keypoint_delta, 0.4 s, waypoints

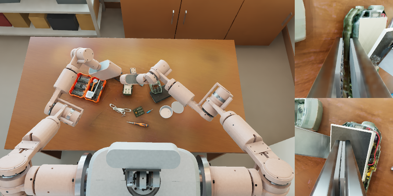R -100 1199 588, -38 84 40, 93 32 20, 0. L -136 1225 595, 59 81 -1, 81 -59 -3, 5. Camera 1246, 1 93 37, 100 -1 0

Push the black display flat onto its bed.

R501509505499499500499499500 L500501500494505499501499498
